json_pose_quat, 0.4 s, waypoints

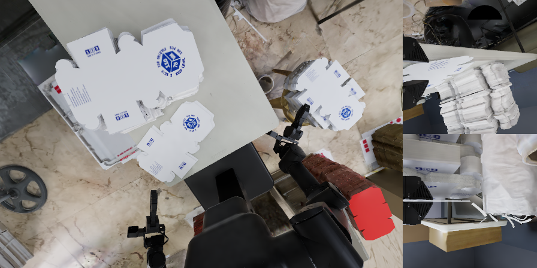R 94 -578 -138, 60 -80 -9, 3 -9 100, 2. L 137 274 29, 81 -56 -18, -5 -37 93, 28. Camera 435 -162 781, -21 12 -97, -51 -86 0
{"right": {"position": [0.094, -0.578, -0.138], "rotation": [0.638, 0.703, 0.223, 0.221], "gripper": 0.002}, "left": {"position": [0.137, 0.274, 0.029], "rotation": [0.508, 0.732, 0.235, 0.389], "gripper": 0.028}}

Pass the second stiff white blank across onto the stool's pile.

{"right": {"position": [0.096, -0.579, -0.136], "rotation": [0.594, 0.742, 0.232, 0.208], "gripper": 0.017}, "left": {"position": [0.141, 0.273, 0.026], "rotation": [0.522, 0.719, 0.249, 0.385], "gripper": 0.030}}
